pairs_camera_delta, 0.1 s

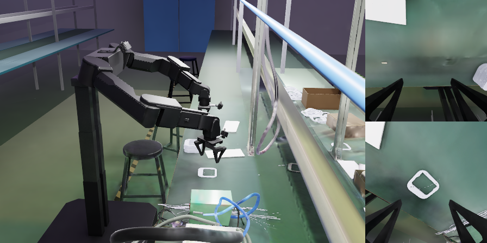R 122 160 1675, 0 94 34, 63 26 -73, 99. L 122 -10 2134, -1 94 34, -11 33 -94, 99. Camera 809, 0 -94 -34

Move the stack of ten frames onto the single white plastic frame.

R: position x=-1 y=+2 z=+1 rotation rx=+0.3 ry=+0.0 rz=+0.5 grip=+1 | L: position x=-1 y=-1 z=+4 rotation rx=+0.7 ry=-0.3 rz=-0.2 grip=+1
